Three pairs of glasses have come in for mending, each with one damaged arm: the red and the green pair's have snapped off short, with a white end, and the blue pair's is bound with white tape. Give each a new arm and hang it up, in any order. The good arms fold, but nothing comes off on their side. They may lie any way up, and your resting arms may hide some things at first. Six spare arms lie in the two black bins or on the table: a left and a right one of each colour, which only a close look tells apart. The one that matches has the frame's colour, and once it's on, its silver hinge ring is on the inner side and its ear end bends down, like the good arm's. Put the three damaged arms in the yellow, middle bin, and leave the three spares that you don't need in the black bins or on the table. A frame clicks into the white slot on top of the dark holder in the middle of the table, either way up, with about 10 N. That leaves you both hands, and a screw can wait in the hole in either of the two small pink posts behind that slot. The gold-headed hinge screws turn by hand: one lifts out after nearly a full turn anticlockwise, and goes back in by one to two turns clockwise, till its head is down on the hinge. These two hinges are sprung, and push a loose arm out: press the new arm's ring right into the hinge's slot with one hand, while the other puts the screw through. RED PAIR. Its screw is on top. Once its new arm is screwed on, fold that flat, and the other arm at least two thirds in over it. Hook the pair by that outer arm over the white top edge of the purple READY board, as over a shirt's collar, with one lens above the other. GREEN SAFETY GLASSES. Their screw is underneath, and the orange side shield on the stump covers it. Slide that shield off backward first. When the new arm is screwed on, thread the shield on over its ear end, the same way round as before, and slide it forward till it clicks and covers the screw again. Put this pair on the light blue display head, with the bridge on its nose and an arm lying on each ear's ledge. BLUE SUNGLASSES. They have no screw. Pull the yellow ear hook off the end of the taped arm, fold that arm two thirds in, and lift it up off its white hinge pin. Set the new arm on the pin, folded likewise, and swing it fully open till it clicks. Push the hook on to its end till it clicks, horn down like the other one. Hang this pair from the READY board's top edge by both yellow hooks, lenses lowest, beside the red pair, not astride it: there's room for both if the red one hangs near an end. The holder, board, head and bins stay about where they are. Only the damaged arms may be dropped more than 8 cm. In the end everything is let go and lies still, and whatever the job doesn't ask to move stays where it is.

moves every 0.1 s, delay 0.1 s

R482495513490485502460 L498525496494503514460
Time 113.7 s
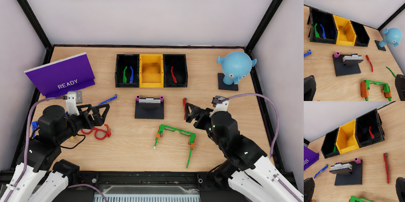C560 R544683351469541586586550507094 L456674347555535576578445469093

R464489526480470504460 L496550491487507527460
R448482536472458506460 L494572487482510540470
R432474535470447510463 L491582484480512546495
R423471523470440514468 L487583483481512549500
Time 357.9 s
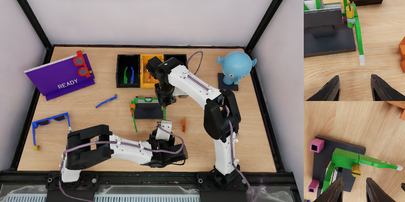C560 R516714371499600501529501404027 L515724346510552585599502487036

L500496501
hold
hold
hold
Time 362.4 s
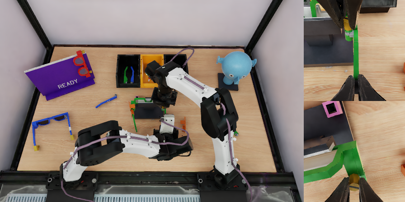C560 R515720369500600497599500485012 L518726354503549587600500496005

R499498501501415502490
R500498501501415502490
R499498501501415502490
R499498501501415502490
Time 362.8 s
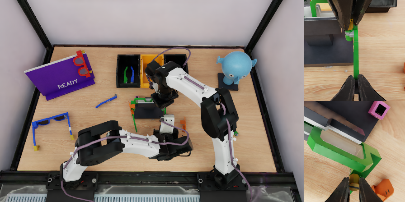C560 R516720369501600497581501558012 L518726354503549587600500496005

R498498500501415502490
R498498500500415503490
R498498500500415503490
R498498500500415503490
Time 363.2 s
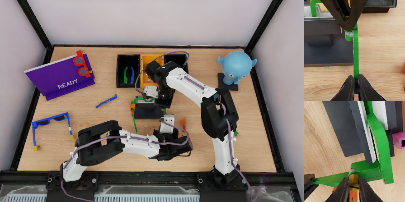C560 R516720369501600498517502598012 L518726354504549587600500496005

R498498499500415503490
R497498499500437502490
R498498499500459502490
R498498498499479501514
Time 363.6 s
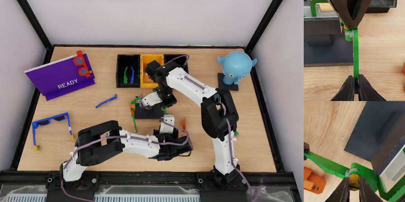C560 R517720370501600498450502587012 L518726354504549587600500496005

R498498499499489501511
R498498498499494501510
R499499499499497501500
R499498499
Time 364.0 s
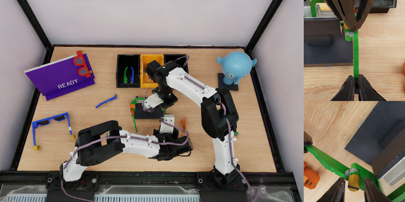C560 R517720370501600498439502579023 L518726354504549587600500496005

R499498499
R499498499499523500500
R499498500499545500500
R499498501499565499500
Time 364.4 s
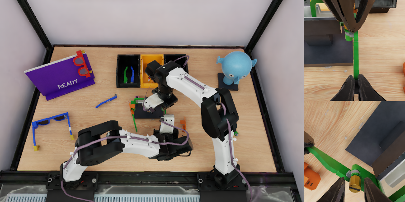C560 R516720369501600497443503582023 L518726354504549587600500496005

R499498502500576499500
R498498502500582499500
R498498503500585499500
R498498503500586498500
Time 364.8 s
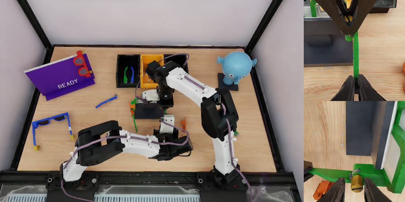C560 R516720369501600496503504600023 L518726354504549587600500496005

R499498503500587498500
R498498503501587498500
R498497504501587498500
R498496505502587498500
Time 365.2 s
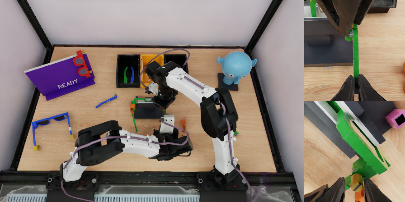C560 R516721368501600495572503570023 L518726354504549587600500496005

R499496505502588498500
R499496505502588498500
R499497505502588498500
R499497505502588498500
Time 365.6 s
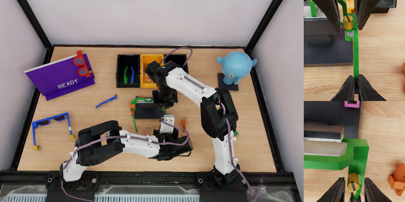C560 R516721368500600495600500500023 L518726354504549587600500496005

R499497505502588498500
R499497506502588498500
R500497506502588497500
R500497506502566498500
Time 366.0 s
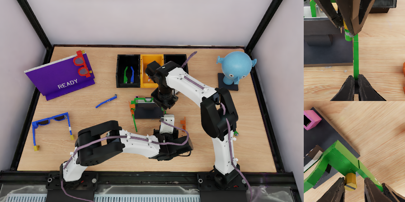C560 R515721368499600495571497430023 L518726354504549587600500496005

R500497506503544499500
R500497506503524499500
R501497505503514499500
R501497505503508499478
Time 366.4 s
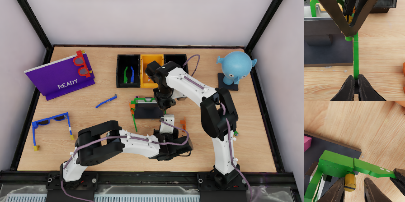C560 R515721369499600495537496407023 L518726354504549587600500496005

R501497505503506499478
R503497501501504498489
R503497500501502498490
R503497500501500498490
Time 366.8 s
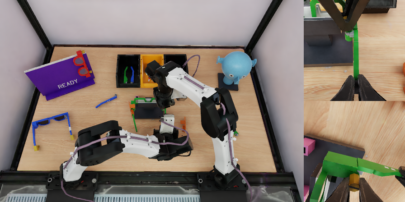C560 R514721370498600497531498405012 L518726354504549587600499496005

R503497500
R503497501
R504497501
R504497501501477499490
R503497501501455499490
